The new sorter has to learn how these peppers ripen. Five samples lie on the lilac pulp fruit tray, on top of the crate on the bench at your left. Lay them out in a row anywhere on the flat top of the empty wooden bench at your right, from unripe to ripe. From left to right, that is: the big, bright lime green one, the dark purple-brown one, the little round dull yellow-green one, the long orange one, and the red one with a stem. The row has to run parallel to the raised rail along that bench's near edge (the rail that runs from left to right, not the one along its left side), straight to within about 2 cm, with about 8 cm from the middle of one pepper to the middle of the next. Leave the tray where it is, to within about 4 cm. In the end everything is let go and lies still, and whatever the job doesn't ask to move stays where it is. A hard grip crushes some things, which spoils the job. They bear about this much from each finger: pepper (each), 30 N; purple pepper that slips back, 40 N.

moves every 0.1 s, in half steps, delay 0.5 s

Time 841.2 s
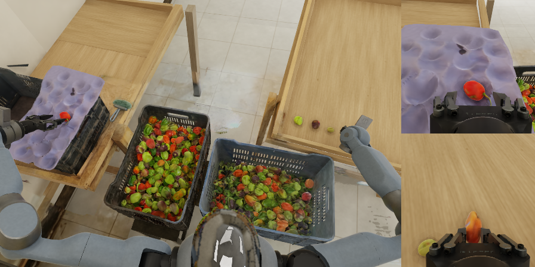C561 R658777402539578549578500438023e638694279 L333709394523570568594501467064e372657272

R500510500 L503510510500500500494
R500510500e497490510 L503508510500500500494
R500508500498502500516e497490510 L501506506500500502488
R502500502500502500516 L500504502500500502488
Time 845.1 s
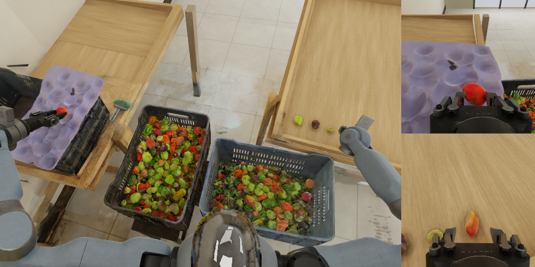C561 R653767396540578549578499438060e639691272 L346699401527562574593505463036e375652268

L716506532505538507500e530480545
L732520508504540504500e535484552
L812530492506556505500e549486573
L756524478502546502500e540488558
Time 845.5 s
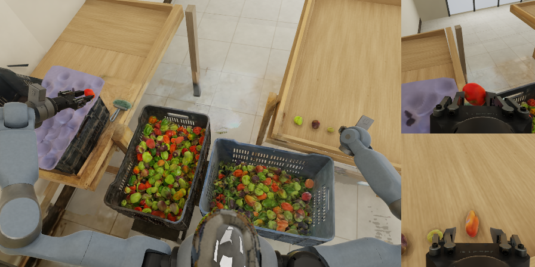C561 R653767396540578549578499438060e639691272 L394691419542560569576519437036e380646277

L734534451500542498500e537496554
L790544419502552496500e547502571
L733536419500544498500e541500554
L693534403499538494500e533506548
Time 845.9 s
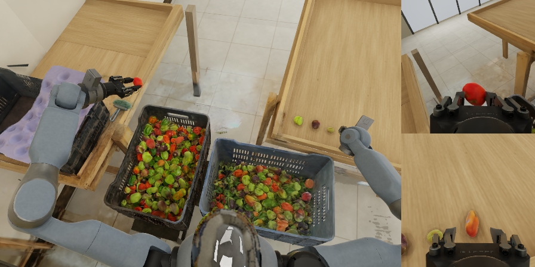C561 R653767396540578549578499438060e639691272 L442693422558559556553525419036e388642288

L713532381499542490500e541512556
L739538339495552489500e552514564
L662524370495538491500e537514548
L588514421497520494500e519510526
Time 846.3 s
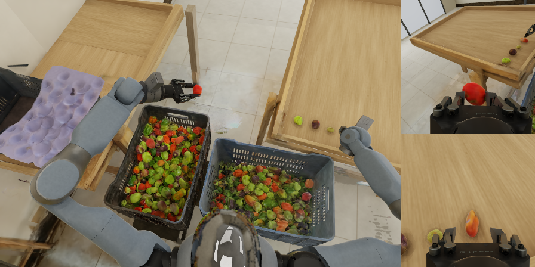C561 R653767396540578549578499438060e639691272 L493701408574557536525526407036e398641302

L538502466498508496500e509504511
L509500491
hold
hold
